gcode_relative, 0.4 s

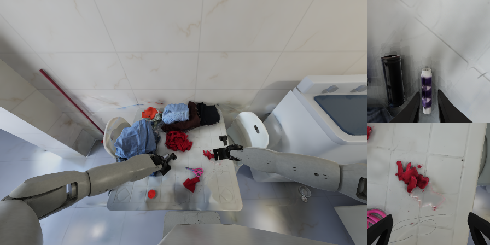R 482 -177 153, 37 6 -93, 14 -99 -1, 89. L 426 190 23, 12 -17 -98, -77 -63 2, 22. Base. Camera 161 61 930, 59 1 -81, 0 -100 -1

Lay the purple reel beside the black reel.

T1 G91 G1 X0.0 Y0.0 Z0.0 A0.0 B0.0 C0.0 S90.0
T2 G91 G1 X-3.3 Y-2.5 Z54.3 A-0.3 B0.0 C-0.1 S62.9
